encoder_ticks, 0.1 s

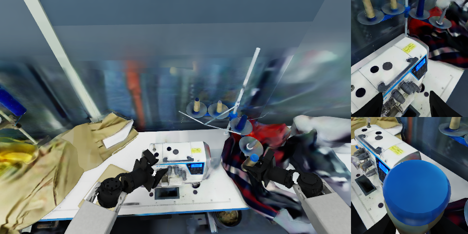R joints 17 -31 -1 104 -11 -14 45, 484 -247 322, 59 68 -44, 76 -65 1, 34. L joints -18 26 -9 -119 8 29 32, 453 113 373, 60 -66 -44, -73 -68 3, 54. Torso joints -65. Base. Camera 157 60 1001, 66 0 -75, 0 -100 0
2246,1695,2035,3231,1920,1894,2558,34,1839,2339,1949,696,2142,2373,2409,54,-65,0,0,2048

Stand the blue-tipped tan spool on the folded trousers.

2239,1695,2067,3241,1930,1887,2560,24,1846,2347,1937,695,2142,2369,2425,55,-65,0,0,2048
